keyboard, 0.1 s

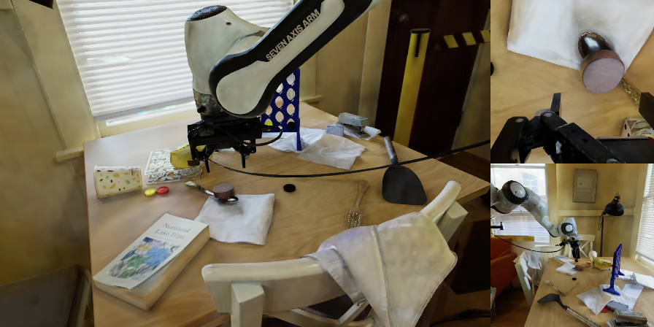R -72 360 650, -1 97 23, -99 1 -12, 80. Camera 451, -3 48 88, 100 7 0

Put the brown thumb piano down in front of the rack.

> a1 f4 e1
